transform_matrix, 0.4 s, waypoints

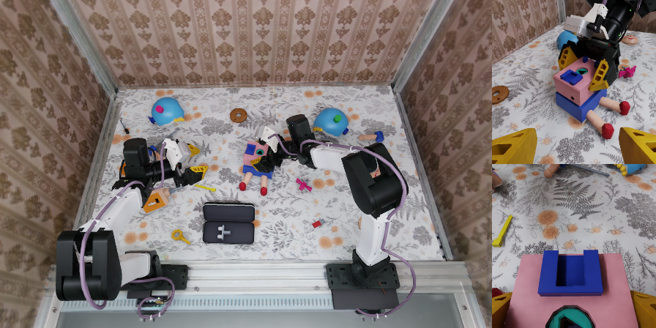R 377 -6 90, 22 84 -50, 97 -25 -1, 70. L 298 161 186, 43 -86 -27, -90 -44 -1, 56. Camera -154 6 958, 49 2 -87, 0 -100 -3
right matrix: 0.131 0.967 0.218 0.377 0.481 -0.254 0.839 -0.006 0.867 -0.005 -0.498 0.090; gripper: 0.070
left matrix: 0.107 -0.897 0.429 0.298 -0.249 -0.442 -0.862 0.161 0.963 -0.014 -0.270 0.186; gripper: 0.056

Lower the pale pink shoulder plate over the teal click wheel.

right matrix: 0.130 0.968 0.215 0.377 0.481 -0.251 0.840 -0.006 0.867 -0.006 -0.499 0.082; gripper: 0.029
left matrix: 0.107 -0.897 0.429 0.297 -0.248 -0.442 -0.862 0.161 0.963 -0.014 -0.270 0.186; gripper: 0.057
